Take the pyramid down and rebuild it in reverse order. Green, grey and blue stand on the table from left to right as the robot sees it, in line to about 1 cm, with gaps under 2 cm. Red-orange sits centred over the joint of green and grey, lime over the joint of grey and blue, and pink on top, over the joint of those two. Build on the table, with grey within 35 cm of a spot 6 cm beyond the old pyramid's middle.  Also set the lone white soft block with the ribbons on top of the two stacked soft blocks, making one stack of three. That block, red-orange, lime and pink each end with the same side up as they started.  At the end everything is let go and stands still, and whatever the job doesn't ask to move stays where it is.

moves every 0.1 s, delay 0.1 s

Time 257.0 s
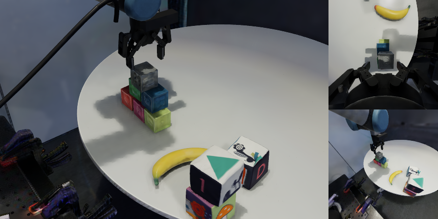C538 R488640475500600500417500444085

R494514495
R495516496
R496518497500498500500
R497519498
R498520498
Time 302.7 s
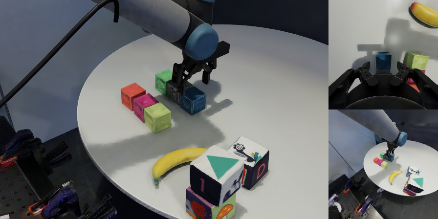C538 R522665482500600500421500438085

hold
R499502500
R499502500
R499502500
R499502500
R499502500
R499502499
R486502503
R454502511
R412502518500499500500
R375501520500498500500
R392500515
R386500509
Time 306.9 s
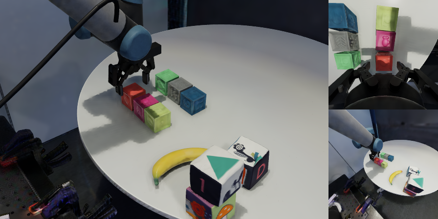C538 R478670488500600500422500437085

R500518498
R500516498
R500513498
R500510499
R500507499
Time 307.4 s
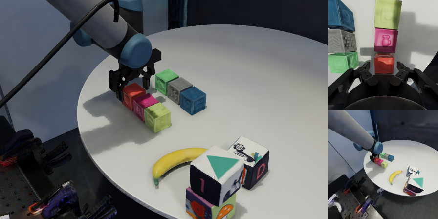C538 R478674487500600500423500437085

R500505499500501500460
R500503499500501500460
R500502499500501500460
R500501498
R500501498500500500460
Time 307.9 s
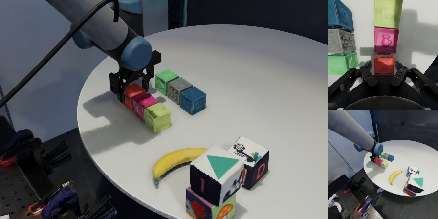C538 R478675488500600500422500437062

R500501498500500500460
R500501499500500500460
R500501499500500500460
R500500499499500500460
R500500499499500500460
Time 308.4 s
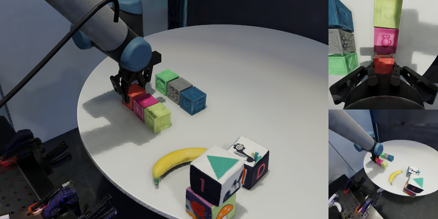C538 R478675487500600501422501437046

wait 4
R500495499
R500489499
R500483499
R500478499
R501474500
R502472501
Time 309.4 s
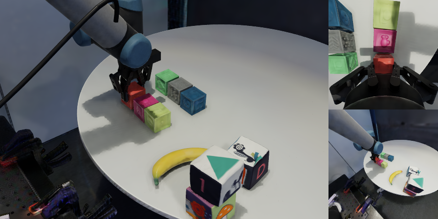C538 R477672487500600499422499437046

R502477501
R502482501
R502488501
R502491502
R503493502
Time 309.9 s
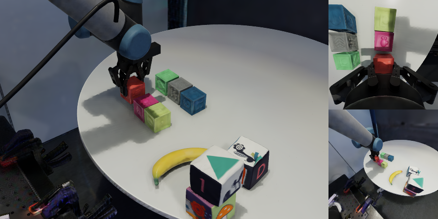C538 R477668487499600499422499437046

R503494502
R502495502
R502496501
R501498501
hold
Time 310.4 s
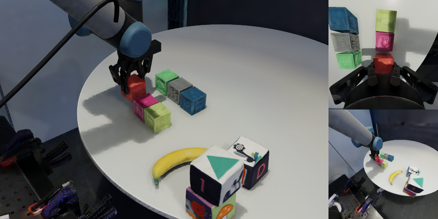C538 R478666487500600500422500437046

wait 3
R499495500
R499489500
R500484500
R502480501
R505479502
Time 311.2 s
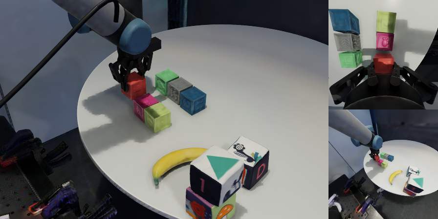C538 R478663487500600500422500437046

R507478503
R511480504
R514482505
R517485506
R519488507
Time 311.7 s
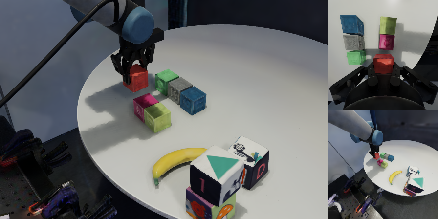C538 R481658489500600500422500437045

R521492508
R522496509
R523499509
R523501509
R523502509
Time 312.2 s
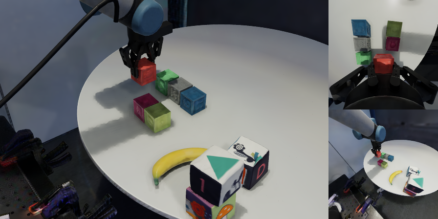C538 R487655492501600500422501437045

R523503508
R523503508500501501490
R522503508
R522503508
R522504508
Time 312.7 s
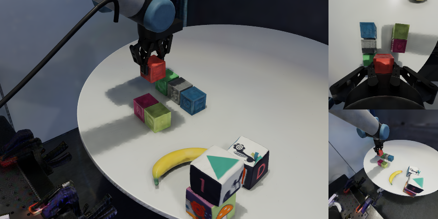C538 R494655494501600500422501438045

R523504508
R523504508
R523504509
R522504508
R522505508
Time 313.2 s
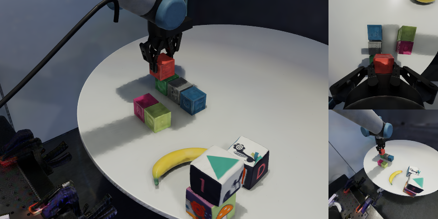C538 R500655497501600500422501438045

R521507508
R520510508
R519514507
R514517505
R510519503
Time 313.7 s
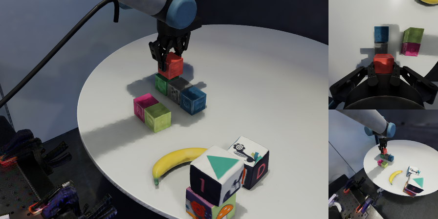C538 R506656500501600500422501438045

R506518501
R503516500
R502513499
R501510499
R501508499
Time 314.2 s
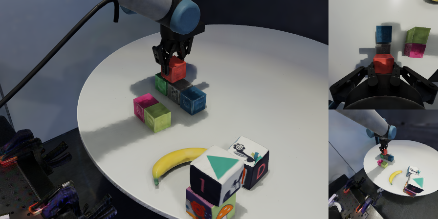C538 R508660500501600500422501438045

R500507499
R500506499500501501540
R500504499500501501540
R500502499500501501540
R500500499500500500540
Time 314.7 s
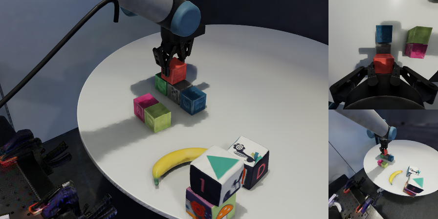C538 R508661500500600500421500438046

R500493499500500500539
R500486499500500500525
R500480500500500500510
R500475500
R500471501
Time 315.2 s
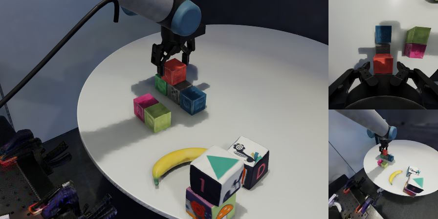C538 R508659500499600500421499438085

R501469501
R501468501
R501471501
R501471501
R501470501
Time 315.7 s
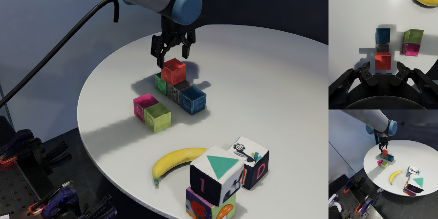C538 R508653500499600500421499438085

R501469501
R501468501
R501468501
R501470501
R501476501
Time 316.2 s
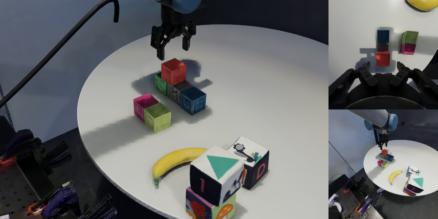C538 R508646500499600500421499438085

R500481501
R500486501
R500489501
R500491501
R501492501
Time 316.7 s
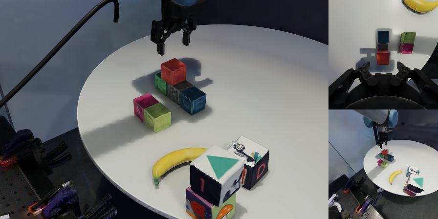C538 R508643500499600500421499438085

R501493501
R500495501
R500497500
hold
hold
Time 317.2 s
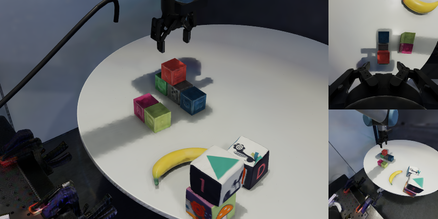C538 R508641500500600500421500438085

hold
hold
R499502500
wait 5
R500505495
R499516481500501500500
R496530461500502500500
R492544439500504500500
R484553420500505500500
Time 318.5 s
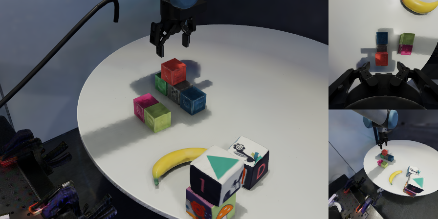C538 R507646495500600500421500439085

R476558409500506500500
R469557407500506500500
R467549415500506499500
R471537433500504499500
R479523454500503499500
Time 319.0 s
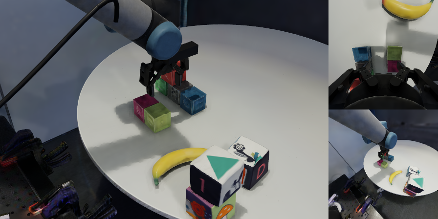C538 R499663469500600500417500444085

R487512473
R494505486
R498501493
R500499496
R501498498
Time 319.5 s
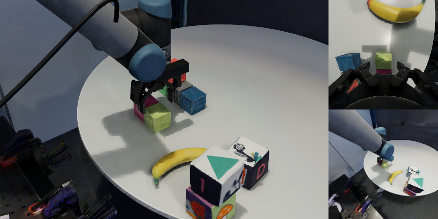C538 R495666463500600500417500445085

R502498499
R502498500
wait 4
R500504501
R500509501
R500513500
R499517500
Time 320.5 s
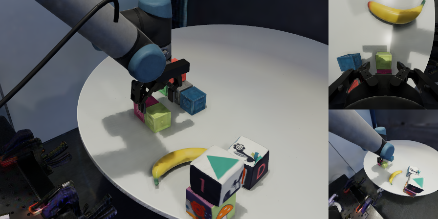C538 R496666462501600500417501445085

R498519500
R498520500500499501500
R497521499
R497521499
R497519499
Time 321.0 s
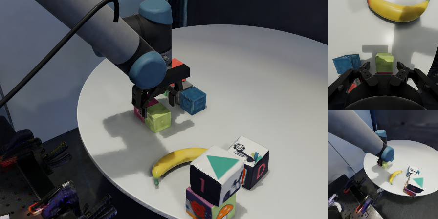C538 R496671463501600500417501444085

R497517499
R497514499
R497512499
R497509499500500501460
R497507499500500501460
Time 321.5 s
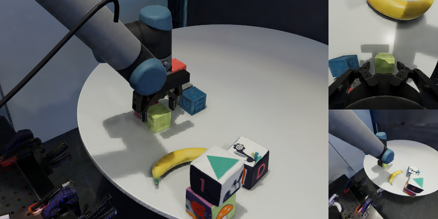C538 R496674463501600500417501444085

R497506499500500501460
R497505499
R497505499499500501460
R498504499499500501460
R498502500499500500460
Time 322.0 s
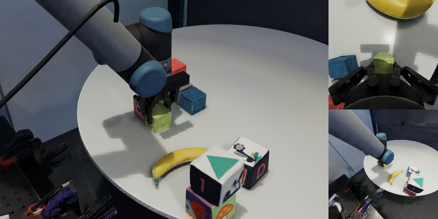C538 R496675462500600500417501444046

R498499499500500500460
R498497499499500500460
R498497499499500500460
R498497499
R498497499
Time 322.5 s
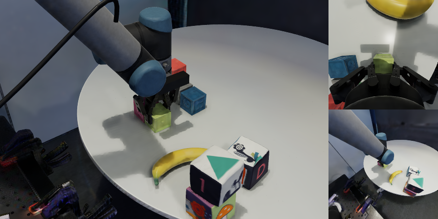C538 R496674462500600500417500444045

R498497500
R499497500
R499492500
R499486500
R499480500
R500475501
R501473501
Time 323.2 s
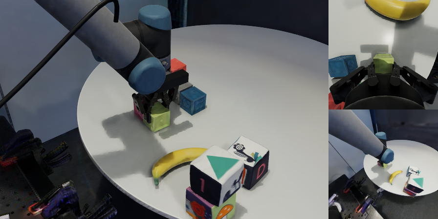C538 R495672462500600499417499444045

R502472502
R502477502
R503482502
R503488502
R503491502
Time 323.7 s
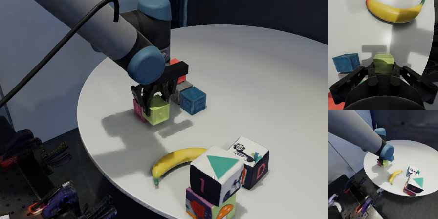C538 R495667462499600499417499444045

R503493502
R503494502
R503495502
R502496502
R501498501
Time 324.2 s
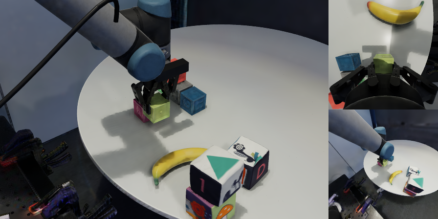C538 R495665462500600499417500444045

hold
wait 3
R500495500
R500489500
R501484502
R503480503
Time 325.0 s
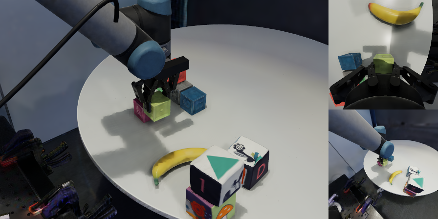C538 R496663462500600500417500444045

R504479505
R506478507
R507479509
R509480510500499501490
R510482512
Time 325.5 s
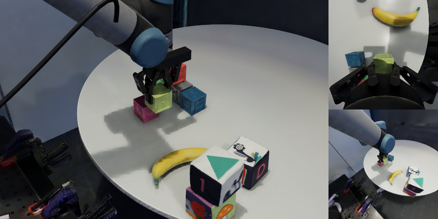C538 R497657464500600500417500444045

R512484514
R513485516501498500490
R513488516
R513490517
R513491517500498500490
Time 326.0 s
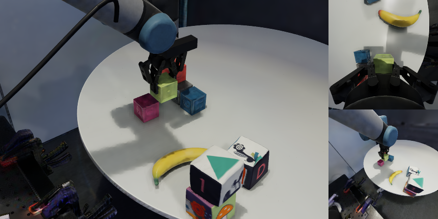C538 R501652468501600500418501443045

R513492517
R513492517
R514493517500498501490
R514493517
R514493517
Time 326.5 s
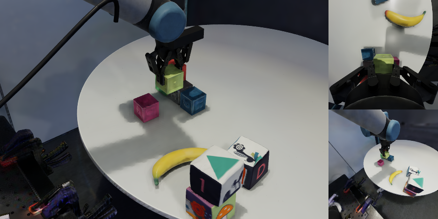C538 R505648474501600500419501442045

R513493516500498501490
R513494517
R513494517499498501490
R513494517
R514494518499498501490
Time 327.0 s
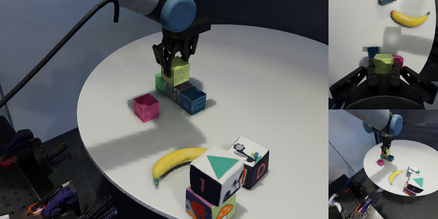C538 R510645479501600500420501440045

R514494517
R514494517500498501490
R514497517
R514500517
R513507516
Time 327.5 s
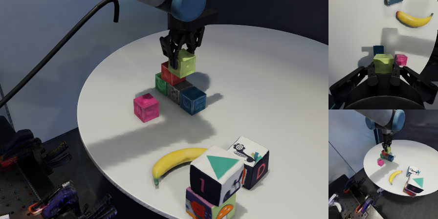C538 R514643484500600500421501439045

R511512515
R509518512
R506522509
R504525506
R502527503
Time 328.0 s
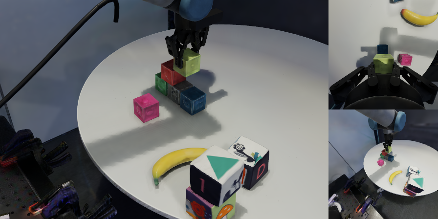C538 R517646487500600500421500439045

R501528502
R500529501
R499530500
R498530500
R498528499
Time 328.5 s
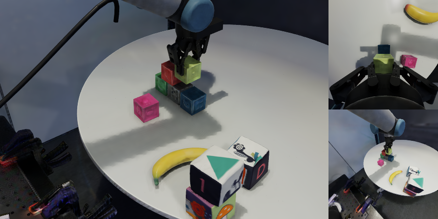C538 R518654488501600500421501439045

R498526499
R498522499
R498519499
R498516499
R498513499
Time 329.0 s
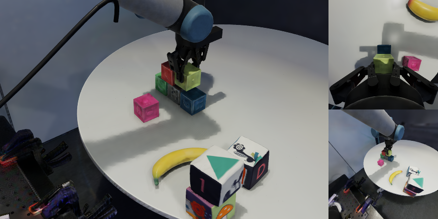C538 R518658488501600500421501439045

R497510499
R497509499
R497507499499499501540
R498505499499499501540
R498502500500499501540
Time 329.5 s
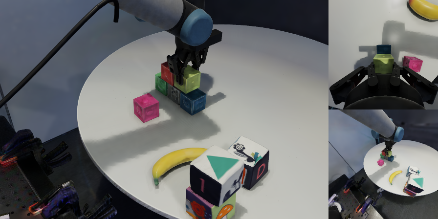C538 R517660488500600500421500438046

R499500500500500500540
R500494500500500500539
R500489500500500500525
R500485500500500500510
R501480500
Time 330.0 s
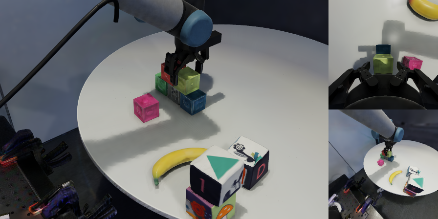C538 R517660488499600500421499438085

R501477500
R502475501
R502474501
R502474501
R502478501
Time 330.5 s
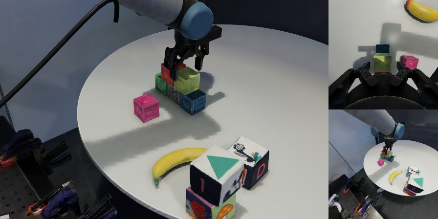C538 R517655487499600500421499438085

R502483501
R502487501
R503490501
R503492501
R502494501
